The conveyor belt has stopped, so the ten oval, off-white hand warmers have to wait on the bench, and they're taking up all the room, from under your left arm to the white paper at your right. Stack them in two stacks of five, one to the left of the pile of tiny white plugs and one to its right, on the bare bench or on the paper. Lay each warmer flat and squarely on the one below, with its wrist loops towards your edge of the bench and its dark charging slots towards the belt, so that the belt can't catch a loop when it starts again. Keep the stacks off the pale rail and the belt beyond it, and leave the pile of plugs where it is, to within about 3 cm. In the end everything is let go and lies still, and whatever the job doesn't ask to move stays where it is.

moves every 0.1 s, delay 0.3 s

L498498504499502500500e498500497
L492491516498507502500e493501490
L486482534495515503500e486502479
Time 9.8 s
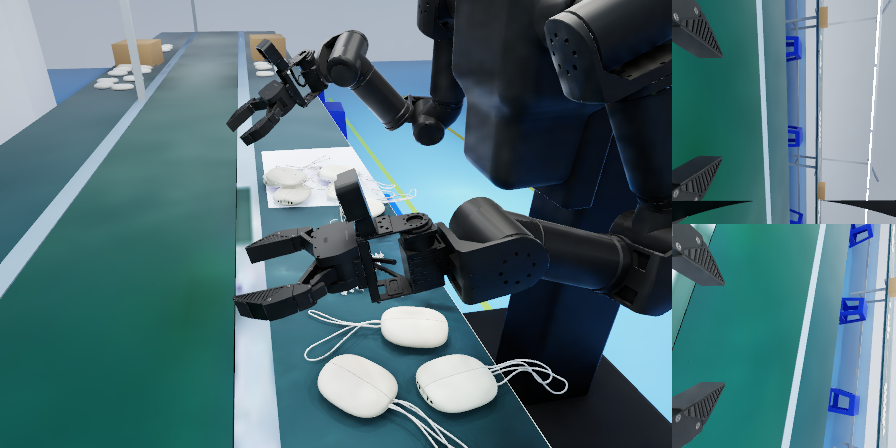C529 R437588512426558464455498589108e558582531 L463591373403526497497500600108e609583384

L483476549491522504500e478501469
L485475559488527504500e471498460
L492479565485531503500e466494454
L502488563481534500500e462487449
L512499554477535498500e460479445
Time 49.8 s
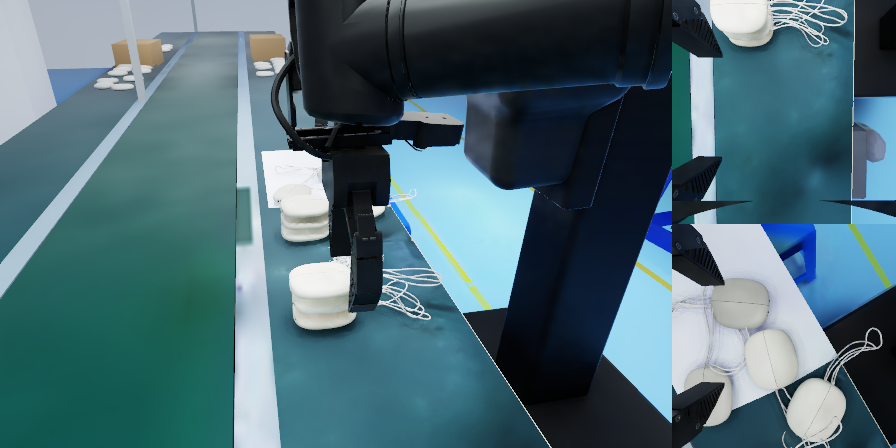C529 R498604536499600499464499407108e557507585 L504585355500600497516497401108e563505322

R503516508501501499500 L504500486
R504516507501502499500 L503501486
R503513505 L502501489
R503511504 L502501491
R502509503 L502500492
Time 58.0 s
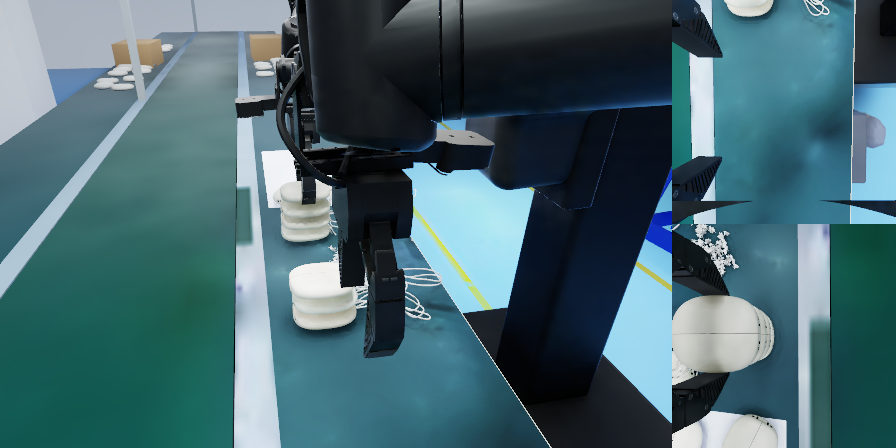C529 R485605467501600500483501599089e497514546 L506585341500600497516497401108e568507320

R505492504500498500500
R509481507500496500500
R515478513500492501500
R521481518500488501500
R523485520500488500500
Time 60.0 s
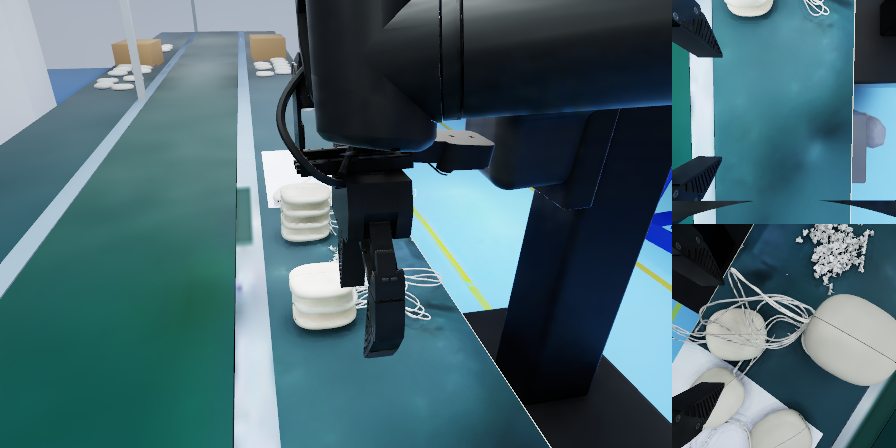C529 R515607492499600500435500576108e515514568 L506585341500600497516497401108e568507320

R502510501
R501509501
R501508501
R501508502500499499500
R502509501
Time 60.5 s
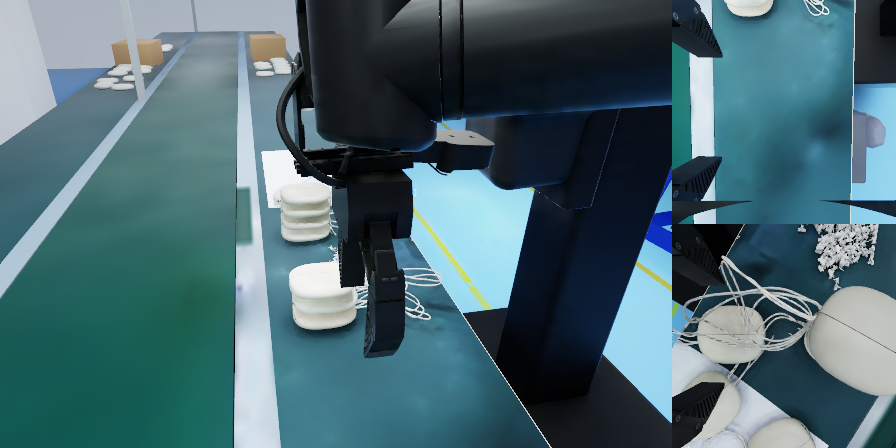C529 R516613492500600500435500576108e514516567 L506585341500600497516497401108e568507320

R501506502
R501502501
hold
hold
hold
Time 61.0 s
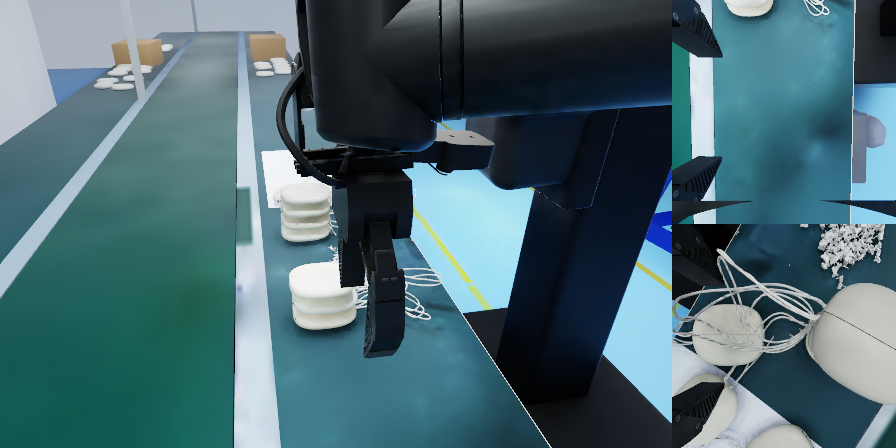C529 R516616492500600500434500575108e513517566 L506585341500600497516497401108e568507320

hold
R502510502
R502519502
R503523502500500499493
R502522501500500500493
R502517501501500500494
R503512501
R501507500500500500472
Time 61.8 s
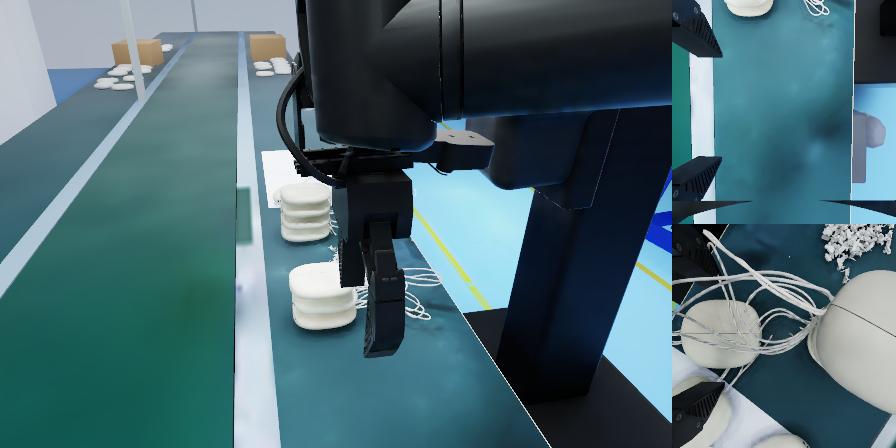C529 R516623493500600500434500575106e513519565 L506585341500600497516497401108e568507320

R501504501500500500473
R501502501500500500478
R500501501500500500487
R498490499500502500486
R496479497500503500486
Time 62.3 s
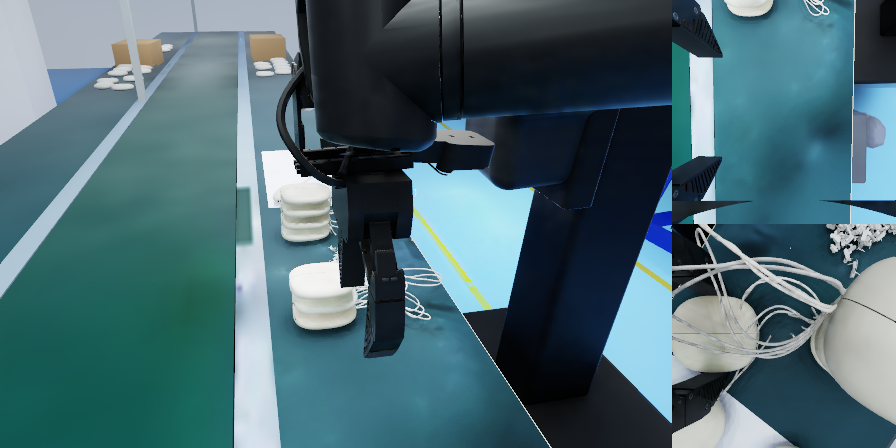C529 R516627493500600500434500575088e512521564 L506585341500600497516497401108e568507320

R489463491499505501490
R485452488499506501490
R479449484499508502490
R476451482499510502490
R471457476499513502490
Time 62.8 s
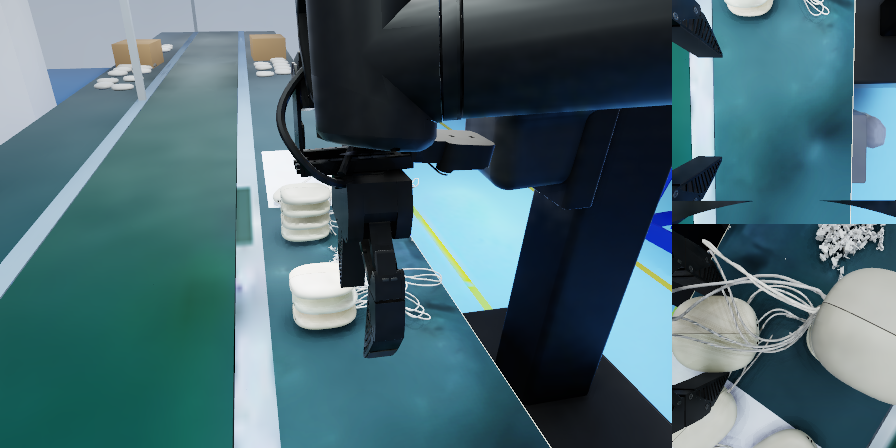C529 R516617491502600501438501579088e512518564 L506585341500600497516497401108e568507320

R467462473500515502490
R467475473500515502490
R472487476499513502490
R479493482500511501490
R487496490500506501490
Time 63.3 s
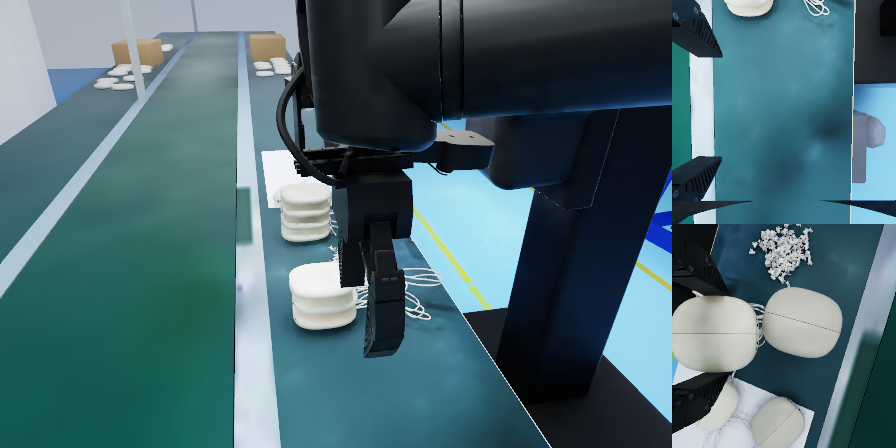C529 R504596481502600500458500591088e507510560 L506585341500600497516497401108e568507320

R489498491500505501490
R489500491500506500490
R489501491500505500490
R492501492500504500490e495495492
R494501493500504500490e495494493
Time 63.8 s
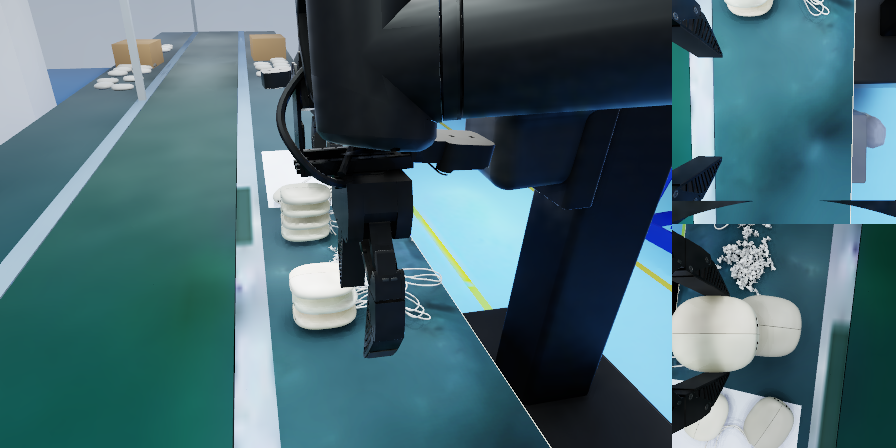C529 R495593473500600500473500596088e502508554 L506585341500600497516497401108e568507320

R493500495500503501490
R493500496500503500490
R493500495500503500490
R493500495500503501490
R497500496
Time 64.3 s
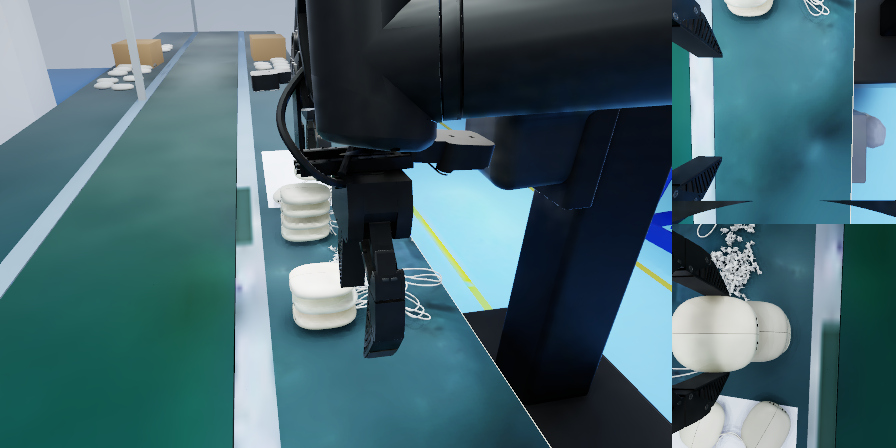C529 R492594470501600500479500598088e499507550 L506585341500600497516497401108e568507320

hold
hold
hold
hold
R492503499499500499490
